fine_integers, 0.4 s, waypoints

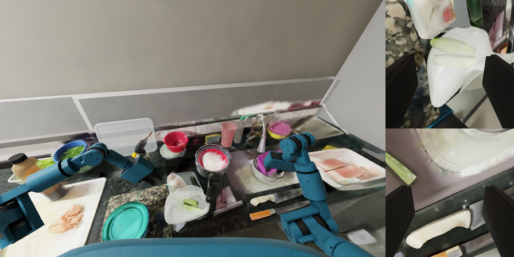R 506 -449 160, 25 -6 -97, -23 -97 0, 50. L 450 178 157, 1 -68 -73, 4 -73 68, 47. Base. Camera 57 3 763, 81 -1 -58, -1 -100 1
50571,-44928,15985,30652,-3614,4018,4971,45050,17784,15714,23949,473,-80,4680,0,0,0

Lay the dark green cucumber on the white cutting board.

50575,-44921,15988,30637,-3642,3996,5046,50773,9197,10843,26355,3729,796,4706,-1,2,3
